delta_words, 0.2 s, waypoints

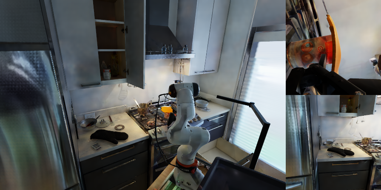R 320 694 1425, -28 -4 96, 20 -98 2, 88. Camera 870, 0 33 94, 100 0 0

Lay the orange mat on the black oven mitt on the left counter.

R right 1 down 6 away 23 tipaway 1 cw 1
